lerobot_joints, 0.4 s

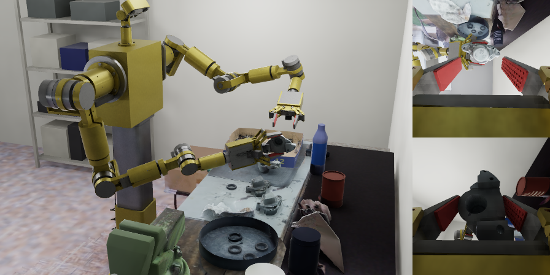R joints -89 102 -124 99 16 -8 -115, 642 -58 263, 80 58 16, 14 8 -99, 69. L joints -151 -99 94 -45 -67 85 -109, 632 47 300, 4 -94 -33, 100 4 0, 70. Camera 947 -1674 879, -32 88 -34, 94 34 0
{"right_j1.pos": -88.9, "right_j2.pos": 101.5, "right_j3.pos": -124.3, "right_j4.pos": 99.0, "right_j5.pos": 15.9, "right_j6.pos": -8.1, "right_j7.pos": -115.3, "right_grip.pos": 83, "left_j1.pos": -151.2, "left_j2.pos": -99.2, "left_j3.pos": 94.2, "left_j4.pos": -44.7, "left_j5.pos": -67.3, "left_j6.pos": 84.6, "left_j7.pos": -108.9, "left_grip.pos": 84}

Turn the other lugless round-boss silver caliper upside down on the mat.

{"right_j1.pos": -88.7, "right_j2.pos": 102.8, "right_j3.pos": -129.4, "right_j4.pos": 97.4, "right_j5.pos": 11.2, "right_j6.pos": -14.7, "right_j7.pos": -121.7, "right_grip.pos": 33, "left_j1.pos": -151.1, "left_j2.pos": -99.2, "left_j3.pos": 94.2, "left_j4.pos": -44.7, "left_j5.pos": -67.3, "left_j6.pos": 84.6, "left_j7.pos": -109.0, "left_grip.pos": 87}
